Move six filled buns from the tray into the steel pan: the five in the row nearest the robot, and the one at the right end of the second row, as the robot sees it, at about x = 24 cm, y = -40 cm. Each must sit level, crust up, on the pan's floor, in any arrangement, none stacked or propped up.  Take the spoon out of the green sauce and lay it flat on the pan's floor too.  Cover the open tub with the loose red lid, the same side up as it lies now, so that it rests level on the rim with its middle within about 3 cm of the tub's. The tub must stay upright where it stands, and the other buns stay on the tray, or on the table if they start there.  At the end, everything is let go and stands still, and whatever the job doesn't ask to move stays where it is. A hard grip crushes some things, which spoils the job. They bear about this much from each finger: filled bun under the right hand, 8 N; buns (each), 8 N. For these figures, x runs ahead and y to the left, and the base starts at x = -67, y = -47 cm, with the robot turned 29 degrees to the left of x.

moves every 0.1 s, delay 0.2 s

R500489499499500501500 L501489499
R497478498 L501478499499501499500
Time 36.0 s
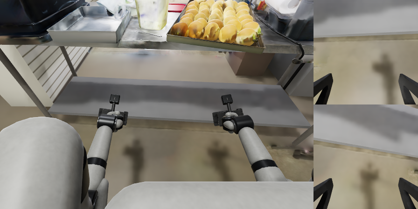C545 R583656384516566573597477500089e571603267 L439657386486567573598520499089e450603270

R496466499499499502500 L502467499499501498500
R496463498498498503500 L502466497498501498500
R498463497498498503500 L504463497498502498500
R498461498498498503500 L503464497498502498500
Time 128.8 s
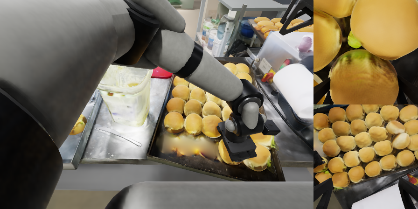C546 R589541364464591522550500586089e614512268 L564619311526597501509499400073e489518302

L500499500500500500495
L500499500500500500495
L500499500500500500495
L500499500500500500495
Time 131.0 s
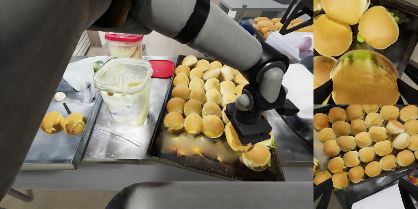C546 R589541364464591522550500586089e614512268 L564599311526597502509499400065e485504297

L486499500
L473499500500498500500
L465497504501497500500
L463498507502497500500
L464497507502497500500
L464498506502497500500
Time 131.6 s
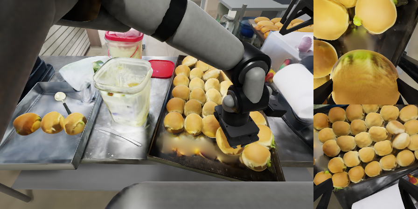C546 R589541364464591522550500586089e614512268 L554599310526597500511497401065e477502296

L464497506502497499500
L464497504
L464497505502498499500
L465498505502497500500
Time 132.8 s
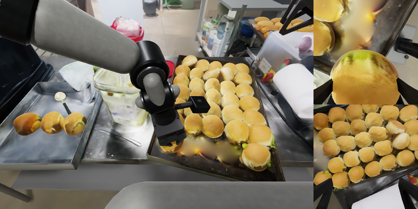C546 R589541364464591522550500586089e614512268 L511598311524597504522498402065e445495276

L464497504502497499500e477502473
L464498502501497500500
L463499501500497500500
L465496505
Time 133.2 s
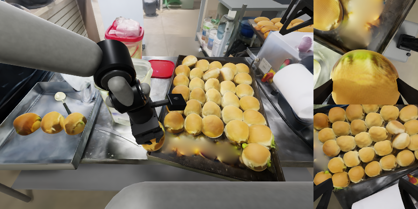C546 R589541364464591522550500586089e614512268 L496598312524597505525499403065e437495266

L464497505502498500500
L463497505502497500500
L462497506503497500500e485508472
L462497506502497500500e485510473
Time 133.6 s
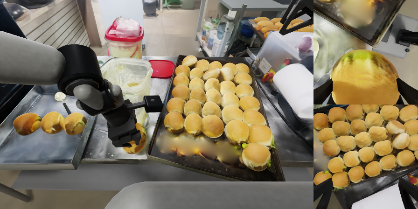C546 R589541364464591522550500586089e614512268 L483598311525597504527497404065e432495255

L462499503501497500500
L464499503501498500500
L462498505502497500500
L461498504501497500500
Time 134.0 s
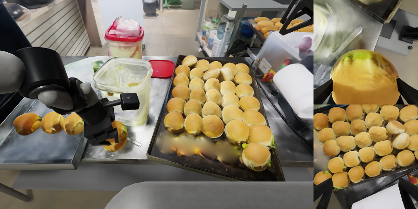C546 R589541364464591522550500586089e614512268 L469597312525597506530499405065e427498245

L462497505501498500500e492509481
L462498504501498501500e492510482
L461500502501497500500
L462502501500497500500
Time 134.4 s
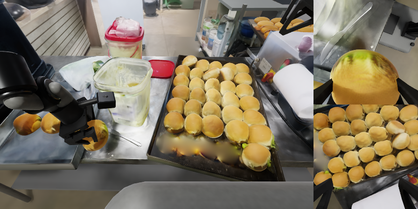C546 R589541364464591522550500586089e614512268 L454597313524597508534499406065e425500237

L461500503
L462500502501498500500
L462500501501497500500
L461500501
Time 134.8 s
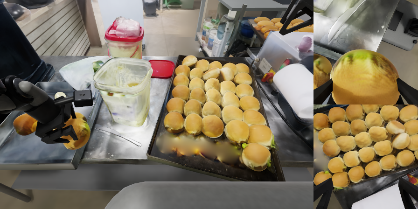C546 R589541364464591522550500586089e614512268 L440597314524597509537499407065e424502233

L462500501500498501500
L461499503
L462498503501498501500
L462499502
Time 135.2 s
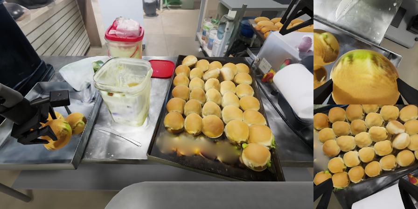C546 R589541364464591522550500586089e614512268 L426597314524597509541499409065e423503232

L462499501500498501500
L462499502500498501500
L463499503500498501500
L464500503
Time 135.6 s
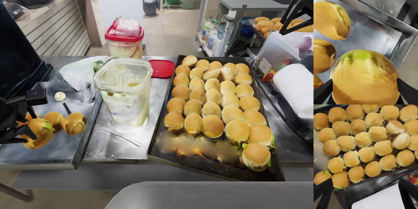C546 R589541364464591522550500586089e614512268 L411597314524597511544499410065e422504234

L465500503500499500500
L465500502500498500500e494506512
L465501502500498500500e494507513
L463504498499498500500
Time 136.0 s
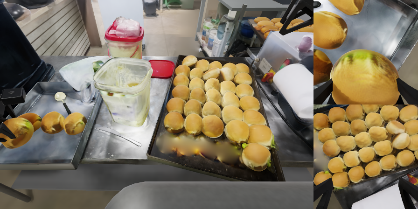C546 R589541364464591521550500586089e614512268 L396597315523597512547500412065e421505239

L463515493498497500500
L470519498
L485526504
L495530504
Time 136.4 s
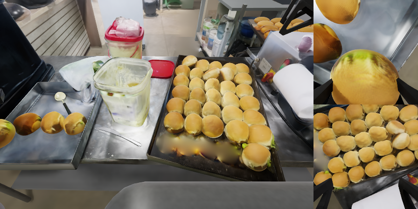C546 R589541364464591521550500586089e614512268 L382599314522597512550499413065e419508245

L500523502
L500517504
L499515504
L498513504
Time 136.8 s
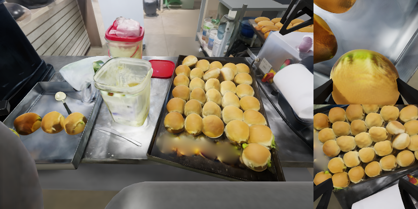C546 R589541364464591522550500586089e614512268 L380609314523597510549497413065e418513252

L501513502
L501507504
L499505504
L498505504
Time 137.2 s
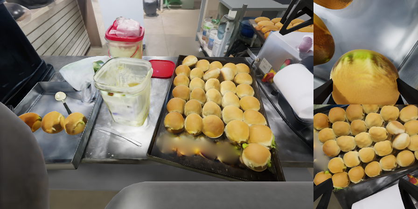C546 R589541364464591522550500586089e614512268 L379614314523597510549498413065e417515254

L499506503
L500507503
L500506504
L500504504
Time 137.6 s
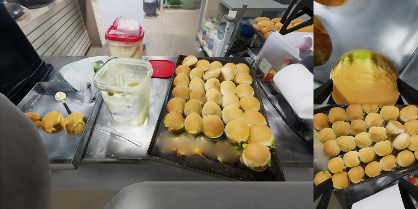C546 R589541364464591522550500586089e614512268 L379617314523597510549498413065e417517256

L500500504501500500517
L499498504502500501517
L499498504502500501511
L499499503
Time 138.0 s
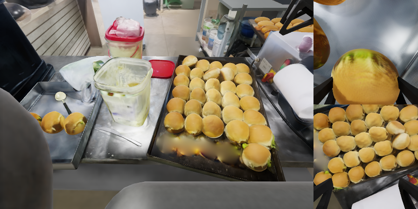C546 R589541364464591522550500586089e614512268 L379619314523597510549498413075e417518257

L499499502
hold
hold
hold
hold
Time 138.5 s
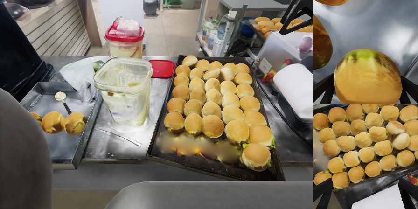C546 R589541364464591522550500586089e614512268 L379619315522597512550499413080e417517257

hold
L500485500
L500471500
L500461500500500500507
L498460498499499500507
L508465496499500500507
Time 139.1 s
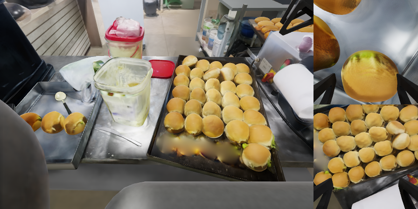C546 R589541364464591522550500586089e614512268 L380612317523596513549500413081e418515254

L516469496
L526479495499502500500
L530486496500502500500
L535494494499503500500
